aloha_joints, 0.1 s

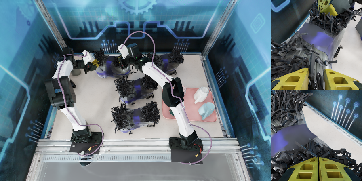R joints 40 135 125 -20 -11 -7, 493 143 196, 52 69 -50, 80 -60 0, 0. L joints 18 105 82 -38 62 67, 436 288 199, 47 -77 -43, -88 -46 -15, 19. Camera -197 -9 963, 50 3 -86, 7 -100 0
[0.314, 1.830, 1.434, -0.668, 1.077, 1.171, 0.20, 0.697, 2.360, 2.175, -0.344, -0.197, -0.129, 0.00]

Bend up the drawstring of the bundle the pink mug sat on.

[0.326, 1.821, 1.447, -0.706, 1.076, 1.190, 0.21, 0.696, 2.374, 2.202, -0.386, -0.205, -0.130, 0.00]
